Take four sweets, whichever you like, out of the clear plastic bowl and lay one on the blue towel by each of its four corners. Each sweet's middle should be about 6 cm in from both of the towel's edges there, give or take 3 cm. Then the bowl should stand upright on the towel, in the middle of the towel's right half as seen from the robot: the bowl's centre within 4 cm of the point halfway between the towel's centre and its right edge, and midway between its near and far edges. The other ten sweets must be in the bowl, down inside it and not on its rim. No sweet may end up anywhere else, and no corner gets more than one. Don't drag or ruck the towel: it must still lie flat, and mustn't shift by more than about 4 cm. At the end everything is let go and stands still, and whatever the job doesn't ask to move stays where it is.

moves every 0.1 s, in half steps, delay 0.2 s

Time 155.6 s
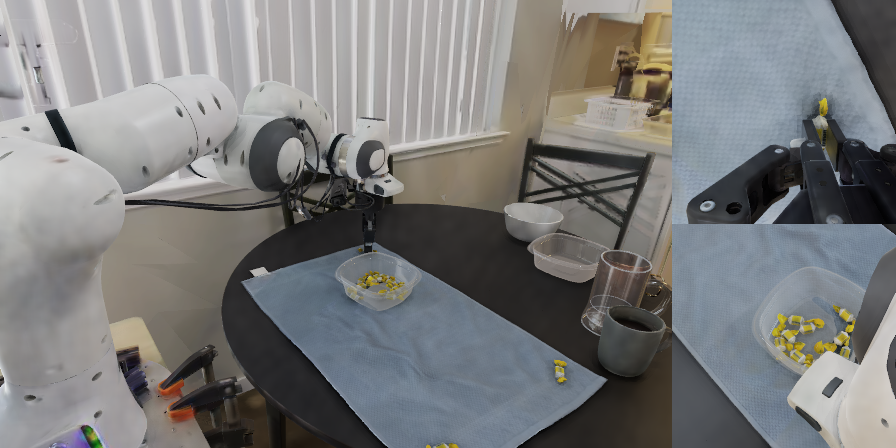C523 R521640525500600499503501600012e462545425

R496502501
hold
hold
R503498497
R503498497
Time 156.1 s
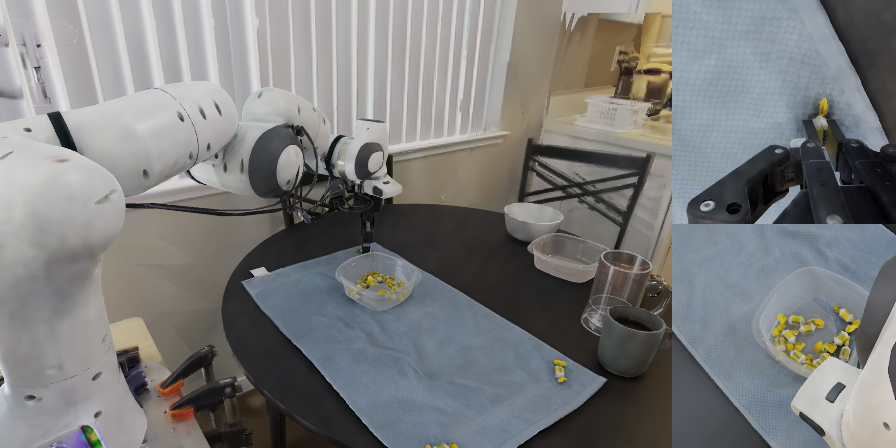C523 R520641526499600500501500600012e461548425

Re501488502
Re501488502
Re501488502
Re501488502
Re501488502
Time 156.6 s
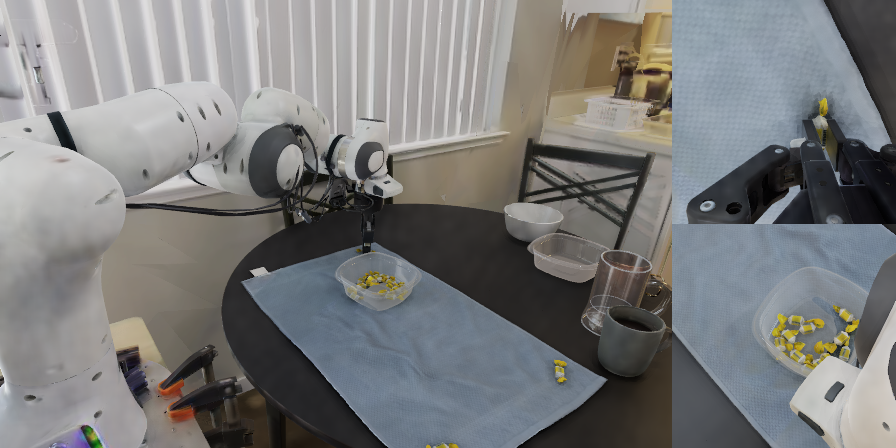C523 R520641526499600499501501600012e461548425

R498500501500500500515e501486502
R500498500500500500515e501484502
R500496500500500500515e501480502
R500496500500500500507e501478502
R500476500e501452504
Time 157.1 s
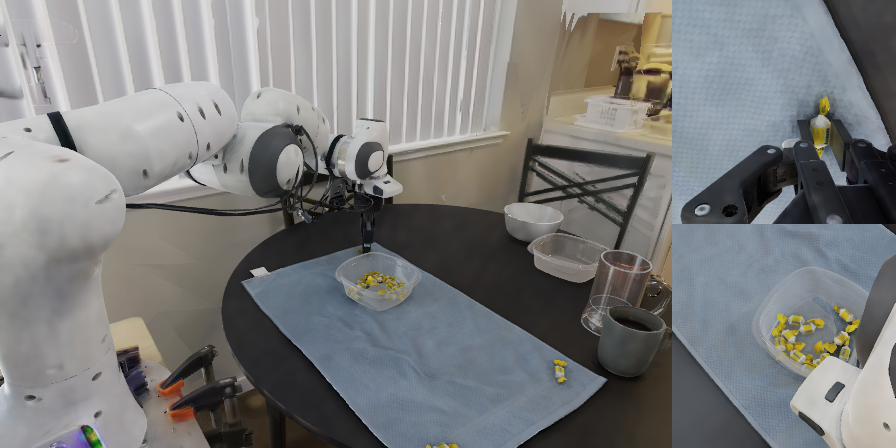C523 R520641526499600499501501600024e461547425

R500456500e501430504
R500422496500506500500
R499396492500510500500
R503392456498518501495
R505398423498526501495
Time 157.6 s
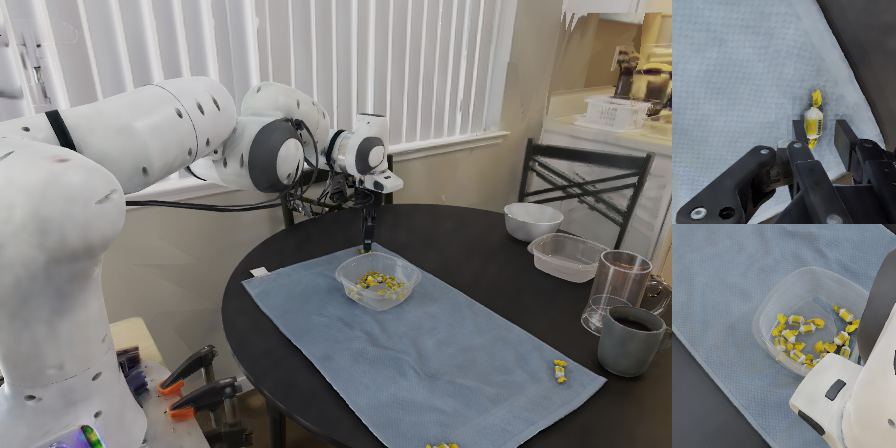C523 R521636527500600500501500600027e461543425

R511426372499532503500
R508452326495534504500
R494494276491538510500
R476538240486540514500
R465564222486540514500
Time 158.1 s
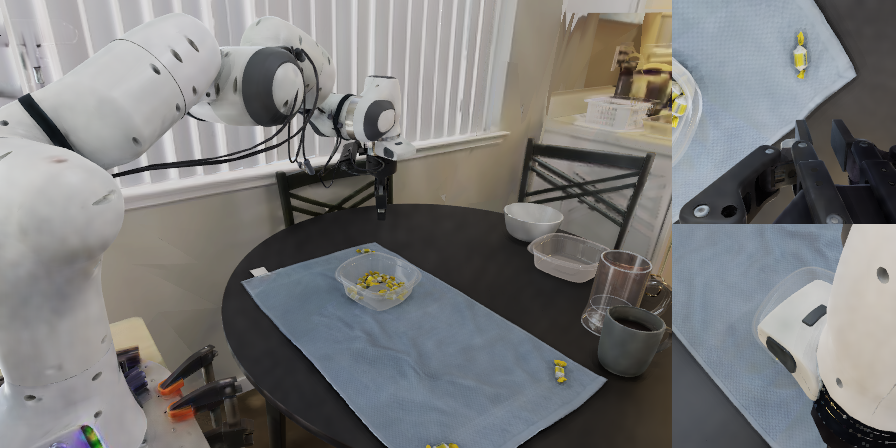C523 R531613523505600506514493599022e462518422

R458570216486540514500
R448564235486538514500
R441550266490536512500
R448522336497530508500
R459492393503526501500
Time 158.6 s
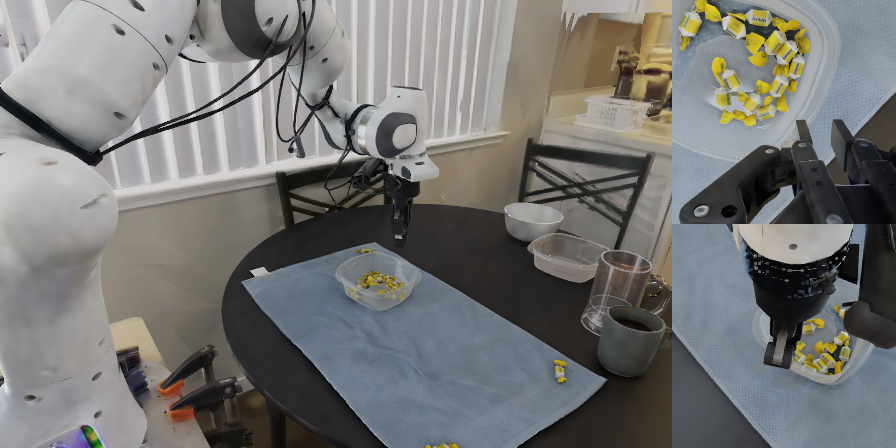C523 R537619485501600500535500594022e463496411

R465478443504516500500
R470476471506510498500
R473480487506506498500
R478486493506504498500
R479490495
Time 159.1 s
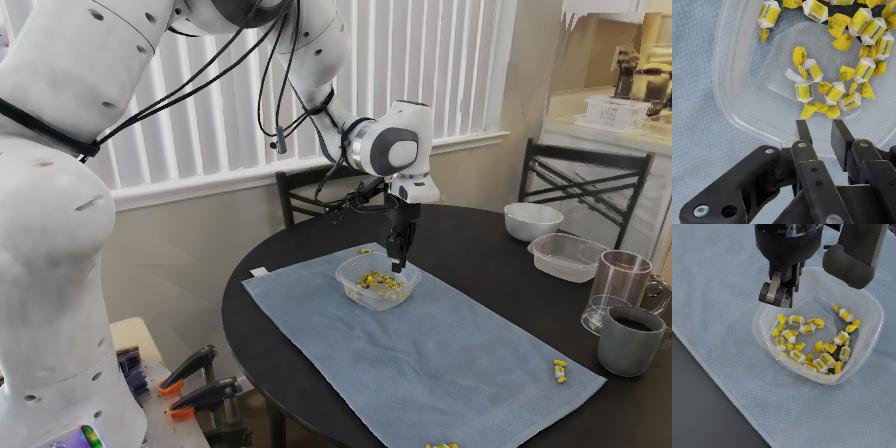C523 R534622468498600498546503589022e462488405

R481490496
R481492496
R483494496
R488496496
R495500498
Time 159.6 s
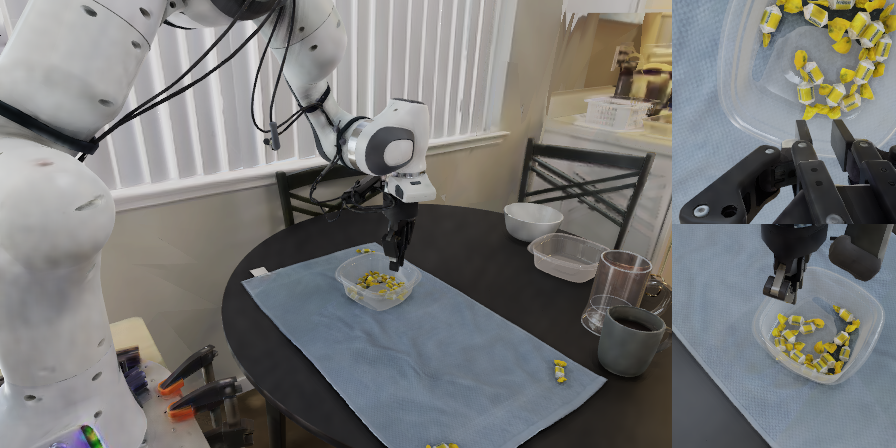C523 R532620468500600500547501588022e461486404

hold
R504504500
R505504502
R505504502
R505504502
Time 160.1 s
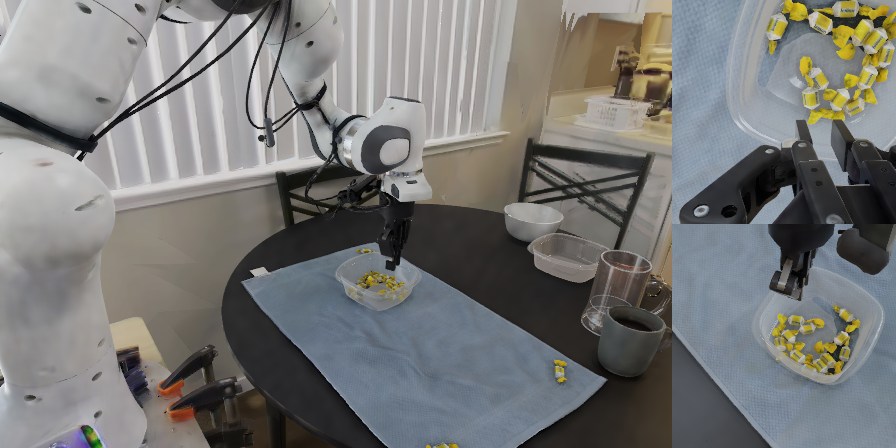C523 R530620467499600500547500588022e460485403

R505502502
R503502503
R503502503
R503502503
R503502503
R505502502
R505502502
R503504503
R503504501
R503504501
hold
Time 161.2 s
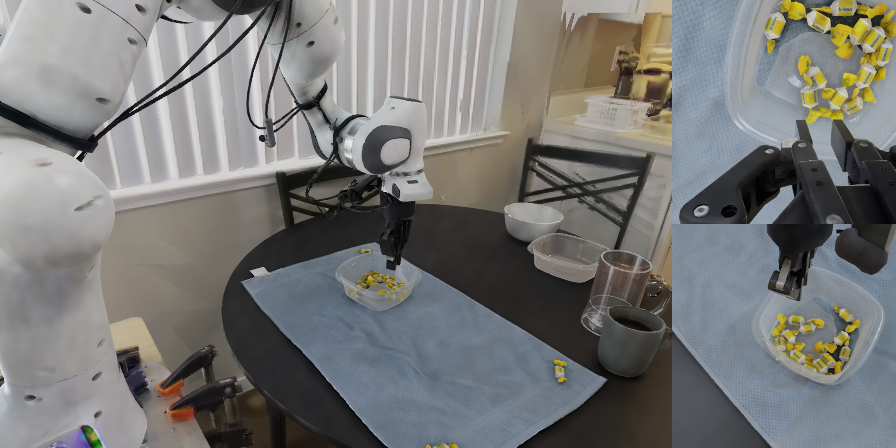C523 R531620468499600500547500588022e461485403

hold
hold
hold
hold
hold
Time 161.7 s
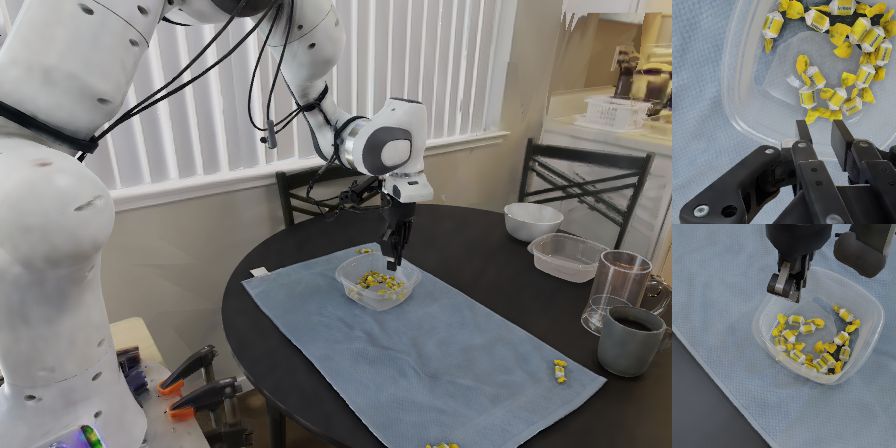C523 R531620468499600500547500588022e461486404

R500516500498506501500
R499532503498512501500
R500554504498518501500
R502572506500522500500
R503574507501518497500
R504570509501512497500
R502556510501508497500
R501542513502506499500
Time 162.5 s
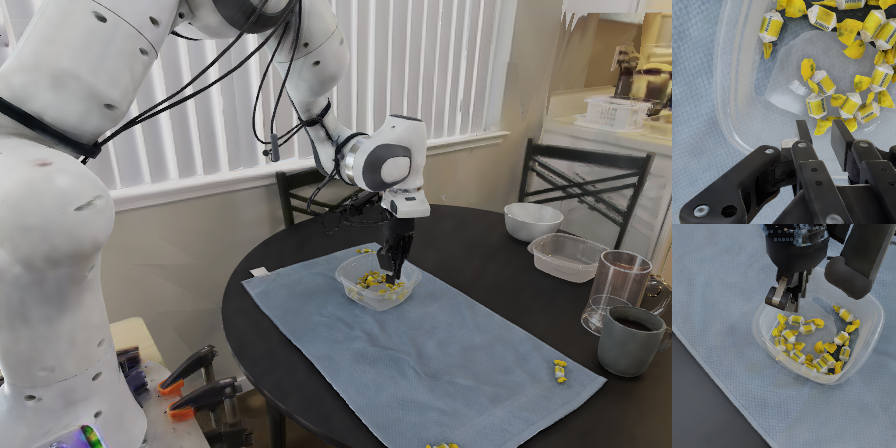C523 R531630467499600499554502584022e463490406

R501534515504506499500
R501530515504504499500
R501530513504504499500
R500532511
R500524511
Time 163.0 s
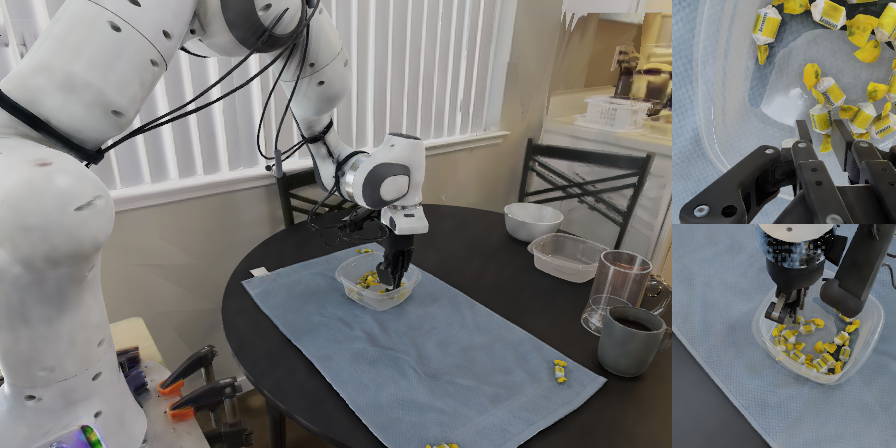C523 R531637467499600498554502584022e465495409

R498518507
R498510507
R499504509
R500500506
R500498504
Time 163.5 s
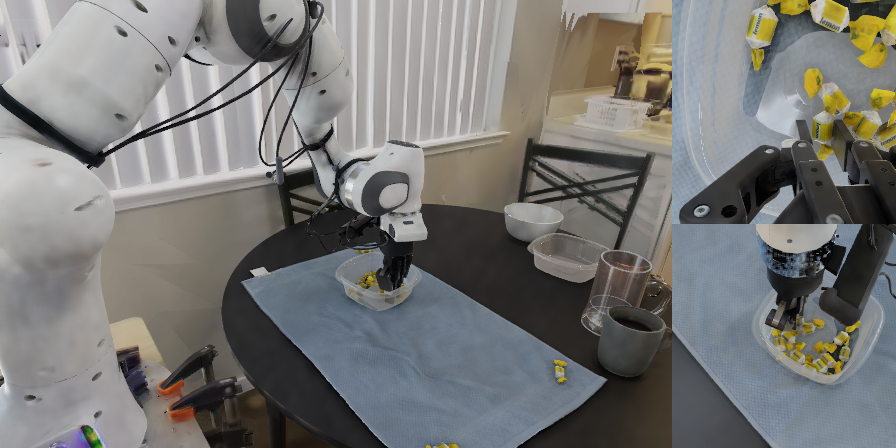C523 R531641468499600499555502584022e466498410

hold
hold
hold
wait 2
R497500499500500500478
R497500499500500500478
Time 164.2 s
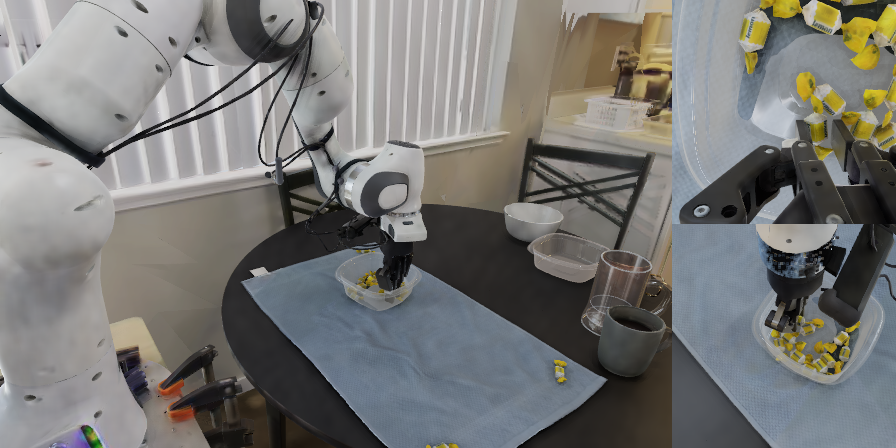C523 R531641468499600500556501583022e466498410

R497500499500500500481
R497500499500500500487
R499500498500500500487
R499500498500500500487
R499480498
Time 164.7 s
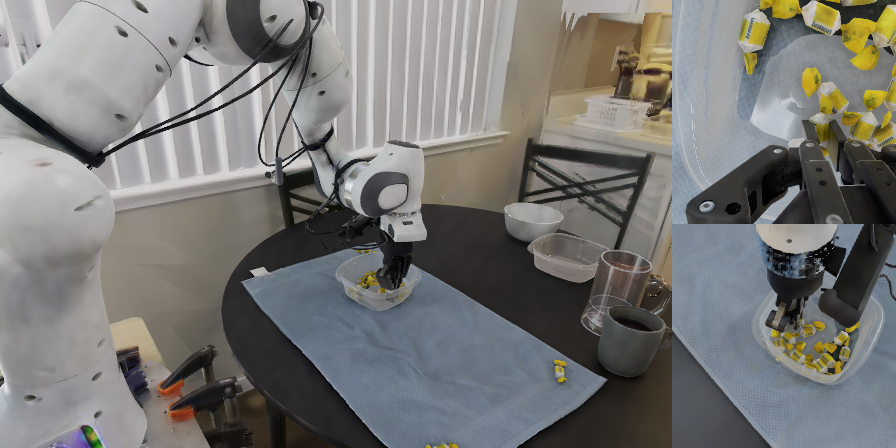C523 R531641469499600500556500583013e466498410

R499460498
R484426502500494500490
R465396505498488501490
R416382509496480501490
R371378510494472502490
R335388511494464502490
R316400510494460500490
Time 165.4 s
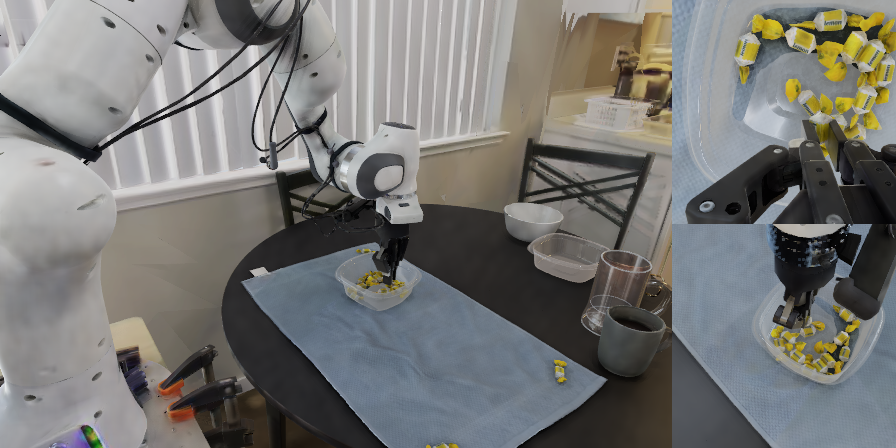C523 R528630474500600502553498585013e462492408

R308416507492458501490
R309428504494458500490
R313446505494458500490
R318460505493458498490
R338492506495460498490
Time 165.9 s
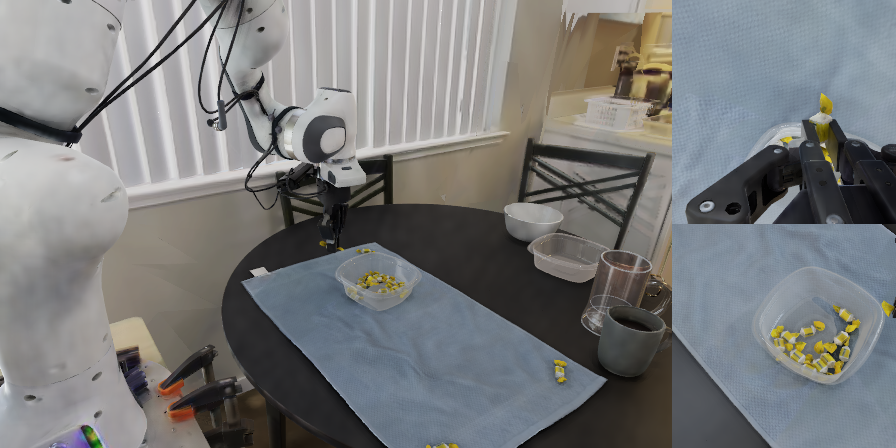C523 R494616483499600502531498595013e446478404

R353520507496460495490
R396566503496462495490
R431602498498466494490
R473618497499470496490
R497624497499472496490
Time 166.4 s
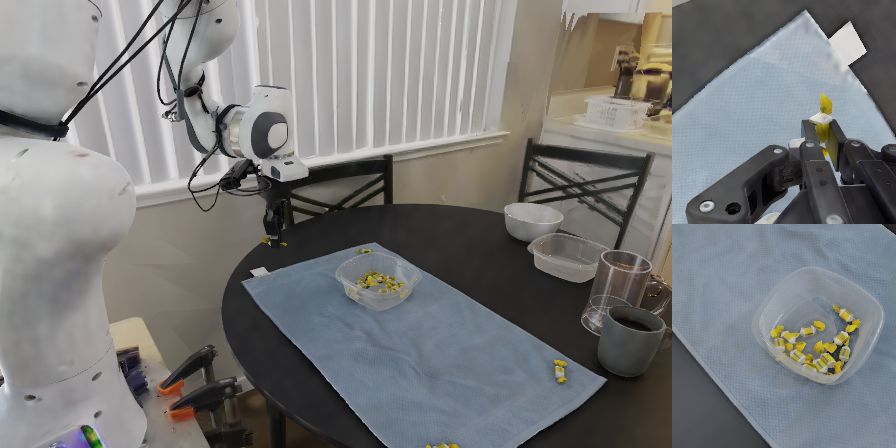C523 R463618487498600500507500600013e437475405

R511600500499478496490
R515574507499484498490
R518550513501488497490
R518536513501490497490
R517522511501492497490
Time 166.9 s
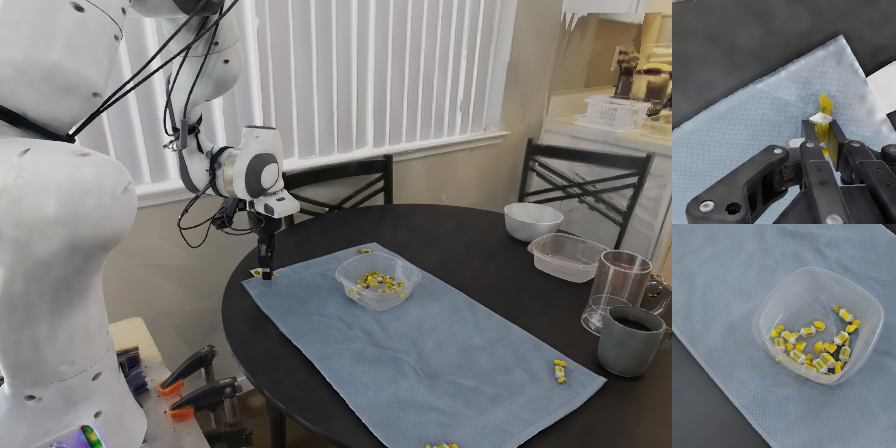C523 R459637485499600499497501600013e439484414

R516512509499492498490
R516504509499492498490
R515500507499492498490
R515500505499492498490
R514502503499494498490
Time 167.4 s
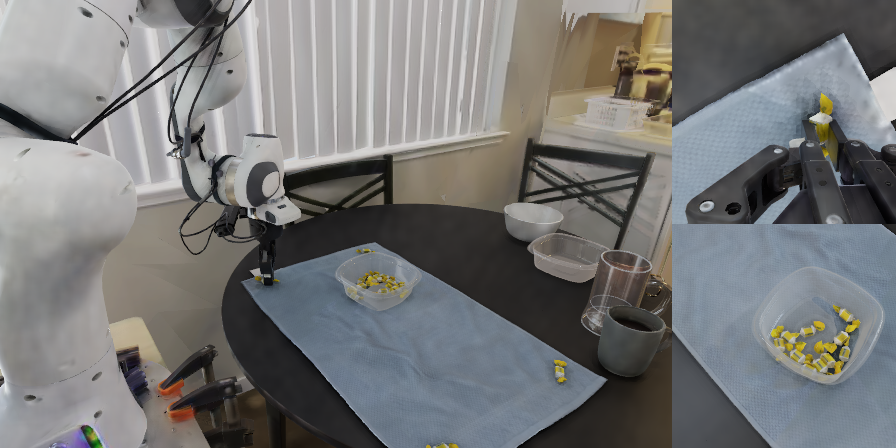C523 R459641486499600500496500600013e440487416

R513502501
R509502501
hold
hold
R496500500
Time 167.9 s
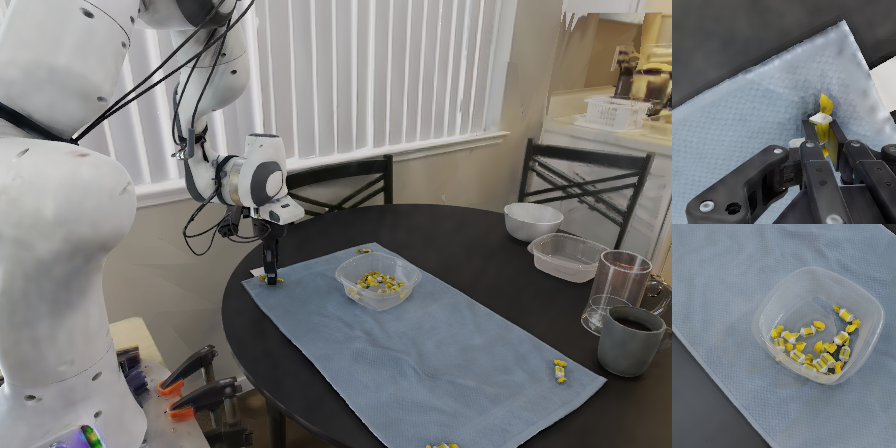C523 R462641486500600500494500600013e441487416

R496498500
R497498499
R497498499
hold
hold
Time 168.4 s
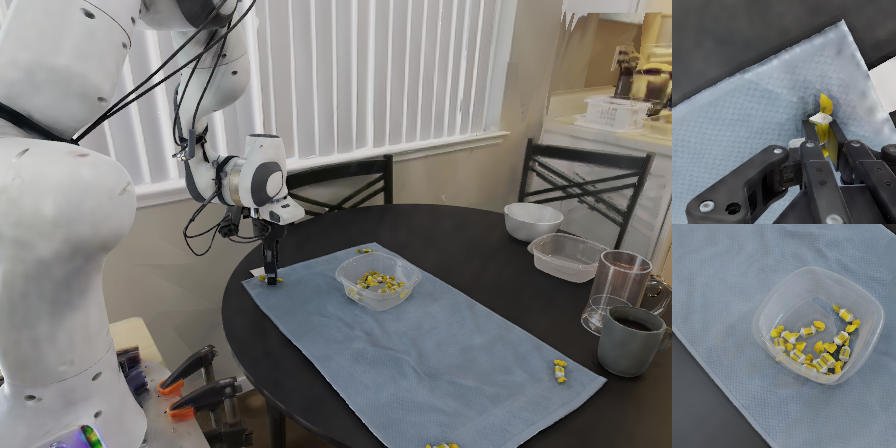C523 R461641487500600500493500600013e441487416

R499498498500500500520
R499498498500500500520
R499496498500500500520
R499494498500500500511
R499472498
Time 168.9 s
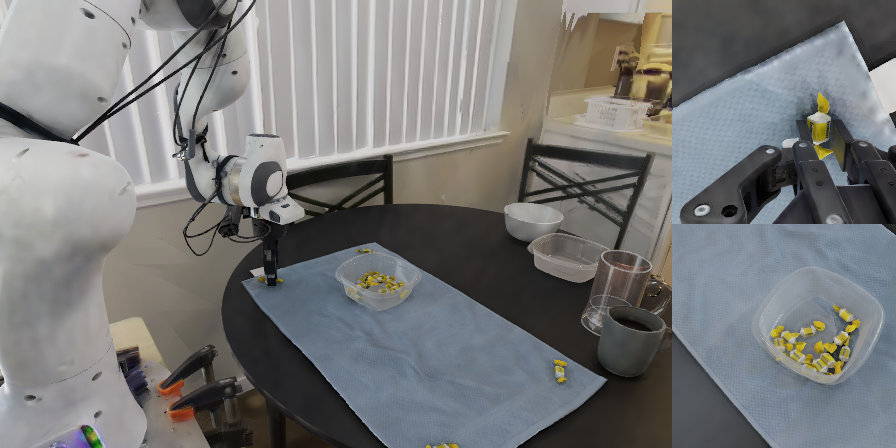C523 R461641487500600500493500600026e441487416

R499450498
R522412500495488498500
R543380501492478497500
R592374506487462494509
R632380510485452493509
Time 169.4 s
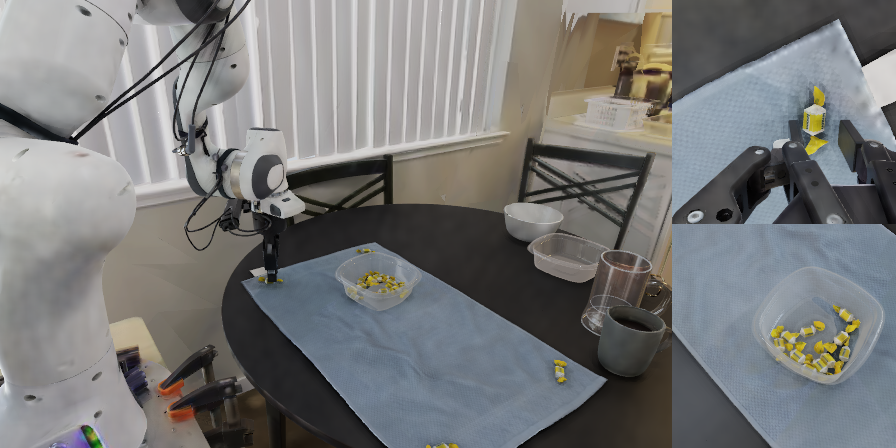C523 R462636487500600498491502600033e441485414

R663412513481444490507
R677442516479440491500
R666474520479438491500
R649498527479438491500
R614516529480444493500
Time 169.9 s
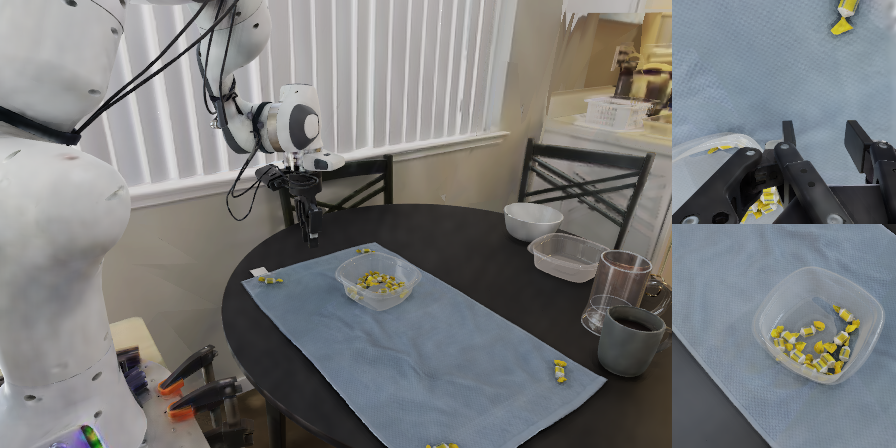C523 R488616488507599488461513591042e445481408

R586524529483450494500
R549524526488466496500
R526518522494480496500
R511512517497490497500
R505506513499494498500
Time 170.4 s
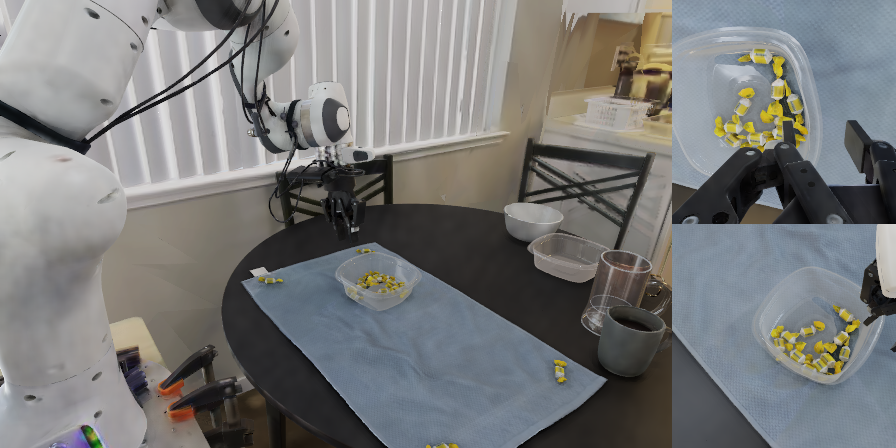C523 R507616490515597482438524574042e451488412

R502504510
R499504509
R498506507
R498506505
R500504504
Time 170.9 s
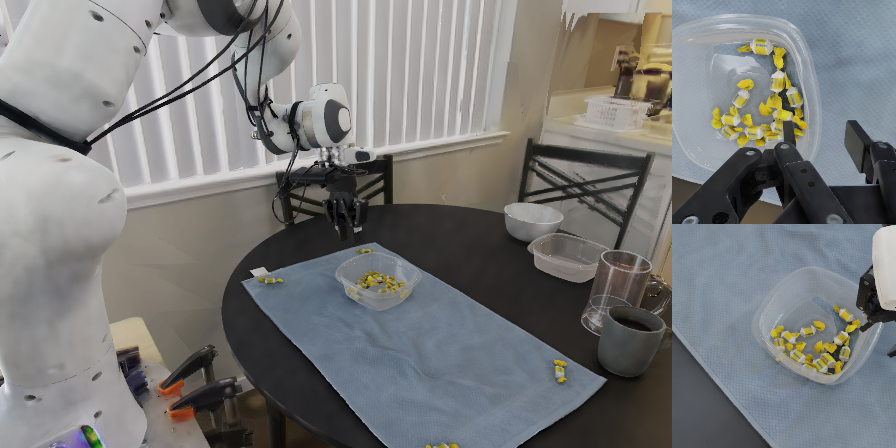C523 R508616492516597482436524573042e452489413

hold
hold
hold
hold
hold
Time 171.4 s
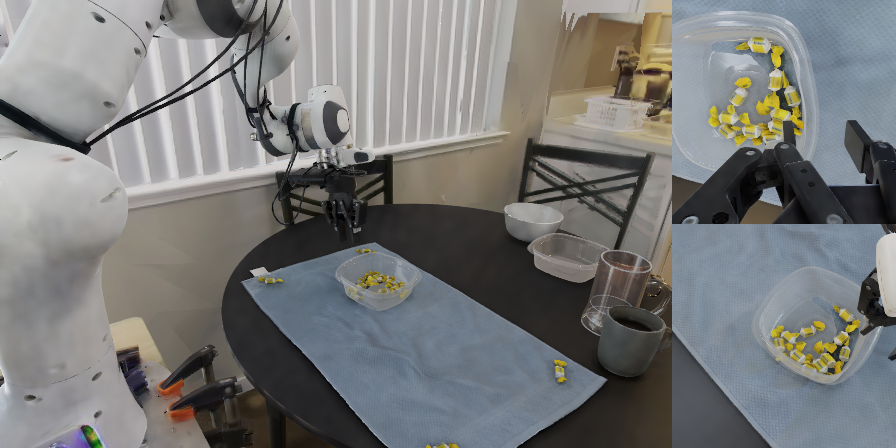C523 R508617492517597481435525572042e451490414

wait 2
R495512498500498500500
R492526497500496500500
R495548493500494500500
R501568491500492500500
R506570489502494499500
R510566488
R511554489
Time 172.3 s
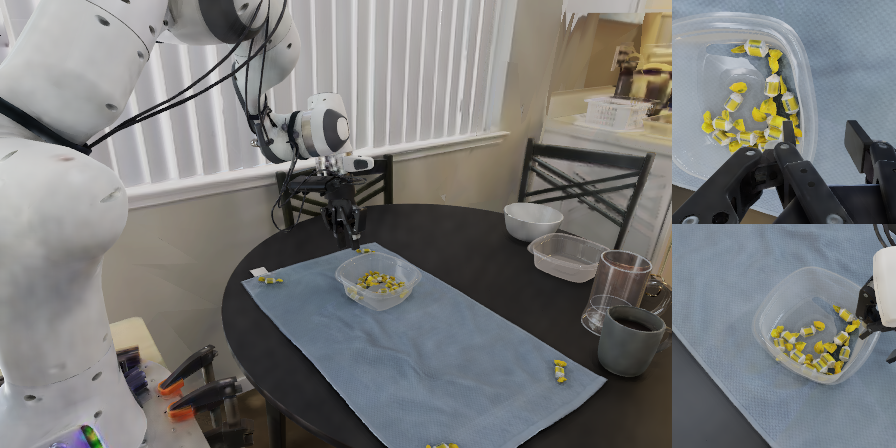C523 R507623491517597481434526570042e452492415

R510542492
R507524495
R504512499
R503500501502498499460
R502492499502500499460
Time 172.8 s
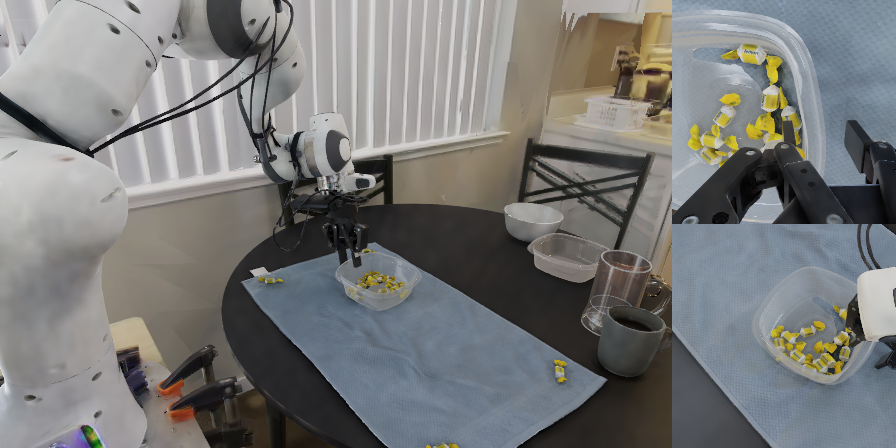C523 R509632489517597480433526570042e454497418

R502492499502500499462
R502492499502500499471
R502494499502500499479
R502494499502500499484
R502494499502500499484
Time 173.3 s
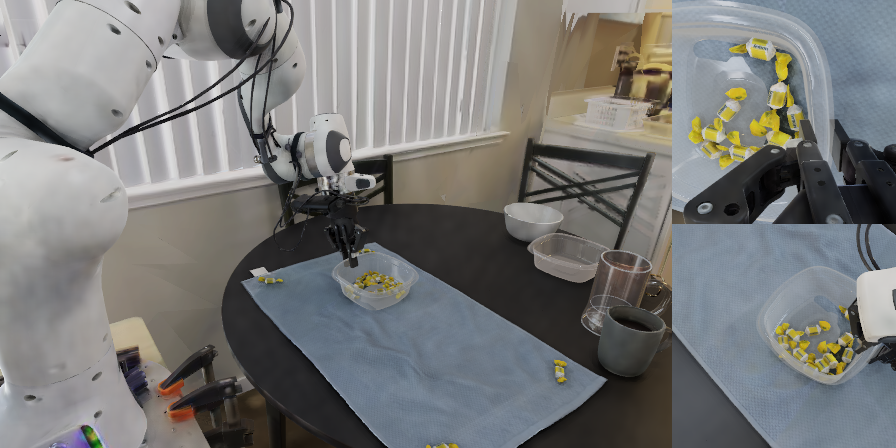C523 R509632490517597481433526570016e454497418

R502494499502500499484
R499494498
R497494499
R495496498
R494498496
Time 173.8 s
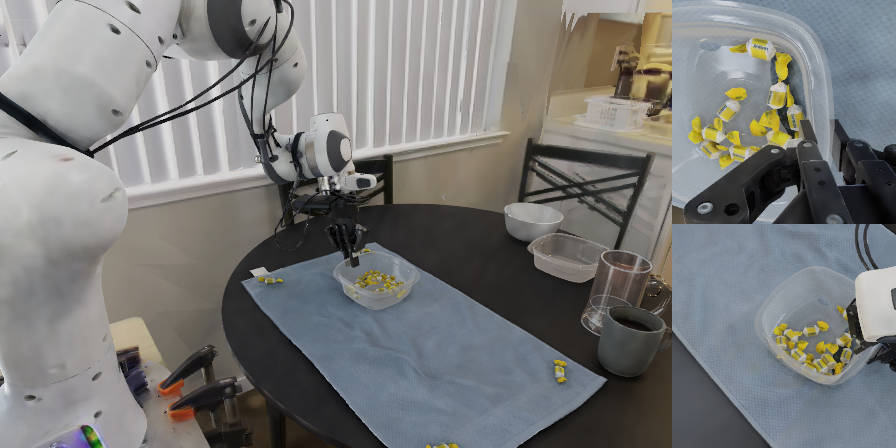C523 R510631490518597481433526569016e454497418

R494500496
R494500496
R497500497
hold
hold
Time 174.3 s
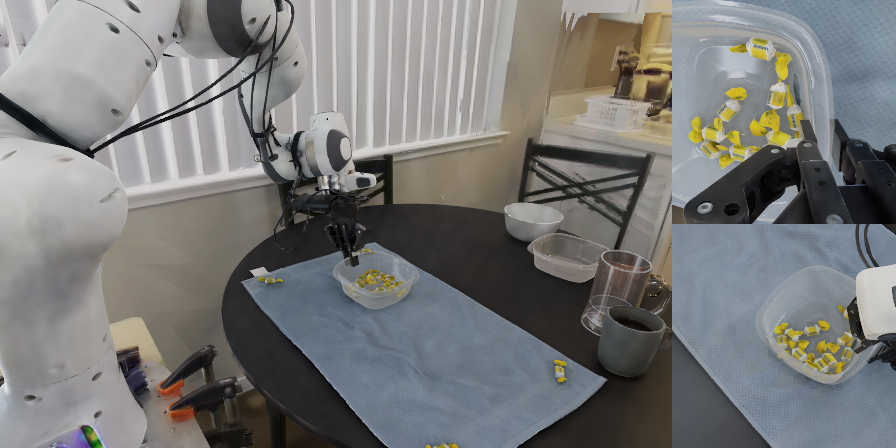C523 R509631490517597481433525569016e454496417

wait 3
R500488500
R500476500
R509456484
R515442466
R532440426
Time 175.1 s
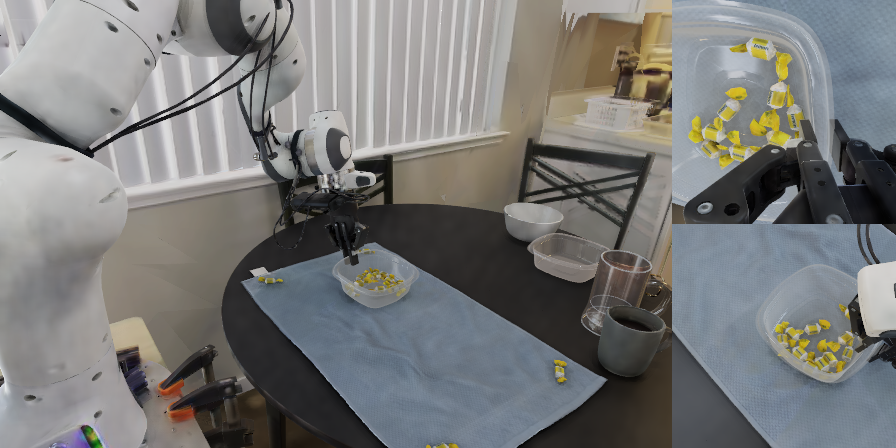C523 R509630490518597482433525570016e454495416

R544442391
R555454363
R563466350
R563478345
R561486346
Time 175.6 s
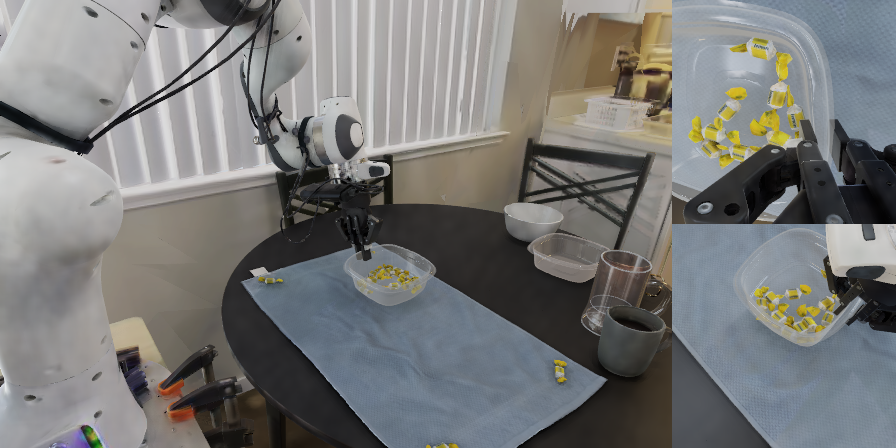C523 R517621476518597481434526571016e455486408

R560492349
R560496353
R560504359
R561508363
R556518382
